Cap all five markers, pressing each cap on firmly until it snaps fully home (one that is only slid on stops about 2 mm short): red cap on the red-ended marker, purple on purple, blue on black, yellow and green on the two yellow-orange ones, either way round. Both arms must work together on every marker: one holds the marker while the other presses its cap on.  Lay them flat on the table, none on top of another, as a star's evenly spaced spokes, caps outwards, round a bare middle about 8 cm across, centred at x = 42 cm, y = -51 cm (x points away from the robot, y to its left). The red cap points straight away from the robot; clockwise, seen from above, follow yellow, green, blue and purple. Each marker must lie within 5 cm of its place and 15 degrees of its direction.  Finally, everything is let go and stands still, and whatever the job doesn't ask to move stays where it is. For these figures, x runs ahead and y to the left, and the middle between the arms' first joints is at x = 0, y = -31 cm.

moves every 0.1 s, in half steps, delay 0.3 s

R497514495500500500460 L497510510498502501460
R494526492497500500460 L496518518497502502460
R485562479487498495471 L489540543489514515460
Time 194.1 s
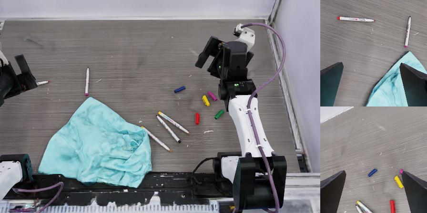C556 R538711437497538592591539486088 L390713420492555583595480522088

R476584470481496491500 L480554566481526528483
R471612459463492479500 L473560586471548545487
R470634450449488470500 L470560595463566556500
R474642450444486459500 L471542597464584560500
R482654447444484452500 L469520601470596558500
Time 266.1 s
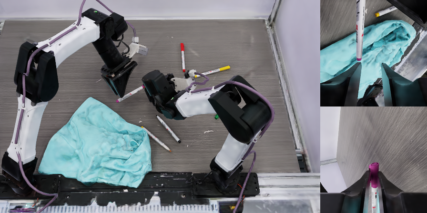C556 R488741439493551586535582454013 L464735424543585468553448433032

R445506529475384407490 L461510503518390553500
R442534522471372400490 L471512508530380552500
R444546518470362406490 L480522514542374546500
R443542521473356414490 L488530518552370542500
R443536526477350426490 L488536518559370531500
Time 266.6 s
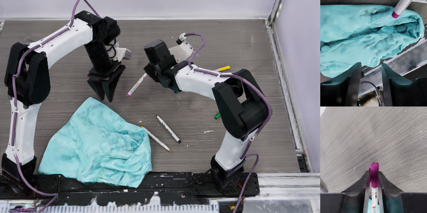C556 R489735451490564576581550468013 L451737417520595475590472467032

R442534529478344435490 L487536524567370526500
R442536532480340448490 L488534531569384515500
R439538536481338457490 L491528536568398506500
R440546533485342472490 L502520548559424497500
R437550532488346484490 L510514552550446491500
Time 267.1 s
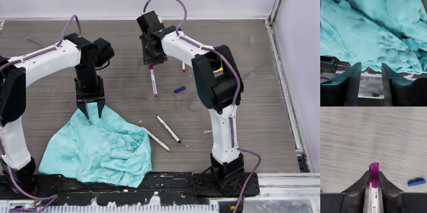C556 R487742464482584551595502531013 L440743405493600498596507526032

R437560522490372497490 L523506560542464487500
R436564516492396506490 L530504560536476484500
R436556499494426512490 L533500557533484484500
R434542490496448518490 L535500556530488484500
R432518484498464521490 L533498553528488485500
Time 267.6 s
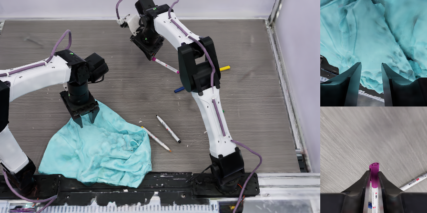C556 R487752476473593526551492585013 L435746404485599509585508552032

R431502490501474522490 L532498551528490485500
R433500489501478522490 L530498550527490486500
R434500490501480522490 L529498544522494487500
R433500489499482523490 L528498536519496489500
R433500489499482523490 L525500529513500491500
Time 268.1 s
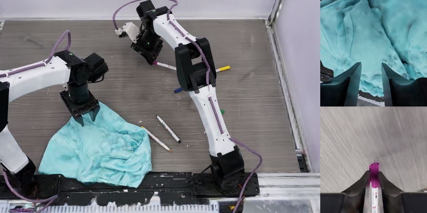C556 R486758476471594519538493592013 L436746406486598514583504556032

R437500491500484520490 L519500520509500491500
R447500491498488518490 L514500512505502494500
R457502491498490514490 L507500507
R474500494498494511490
R490498500500498507490
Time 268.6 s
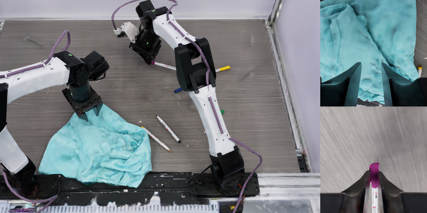C556 R482758476466592518534495594013 L439746410491597521582495558032

R500496503 L498500497
R507496503 L498500497
R509498499 L498500497
R510498497 L498500497
R510500497 L498500497
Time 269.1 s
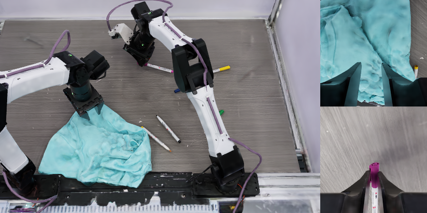C556 R477758475459590516531497595013 L440746411492597522582494558032

R510498497 L499500496
R507496500 L499500496
R504490502 L499500496
R501488502 L498500497
R501500502499500498490 L498500497
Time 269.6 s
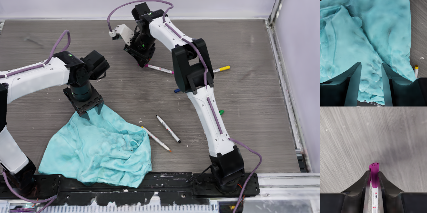C556 R478759475460590515531498595013 L440746411492597522582494557032

R503510500498500497490 L499500496
R503522498495500496490
R504534495494500495490
R505540494491500494490
R505544494491500494490
R507548493491500494490
R507546493491500494490
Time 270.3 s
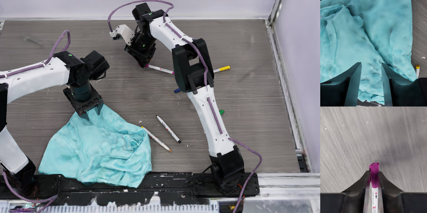C556 R478759475460590515531498595013 L440746411491597522582495557032

R505540494491500494490
R505538494491500494490
R505538494492500496518
R504532495494500495518
R505528497495500496517
